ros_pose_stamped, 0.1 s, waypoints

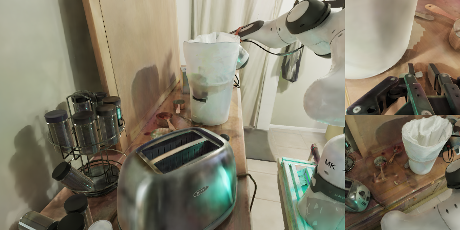R 441 -433 15, 31 72 -62, 92 -40 -1, 25. Camera 272 532 426, 28 -86 -43, -95 -30 -2
pose: {position: {x: 0.4406, y: -0.4335, z: 0.0147}, orientation: {x: -0.754, y: -0.491, z: -0.362, w: 0.244}}
gripper: {position: 0.0252}

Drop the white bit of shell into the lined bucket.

pose: {position: {x: 0.4380, y: -0.4303, z: 0.0151}, orientation: {x: -0.750, y: -0.498, z: -0.364, w: 0.240}}
gripper: {position: 0.0248}
